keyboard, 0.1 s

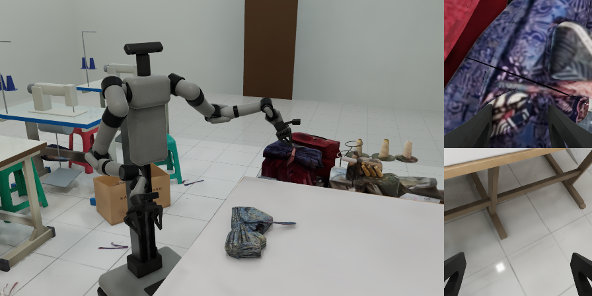R -264 772 1254, 42 64 -64, -73 -18 -66, 89. L 366 707 2009, 52 85 -12, -24 1 -97, 46. Base. Camera 922, 0 34 94, 100 0 0

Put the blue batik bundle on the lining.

L> a2 f3 x45 B 0 0 -0.1
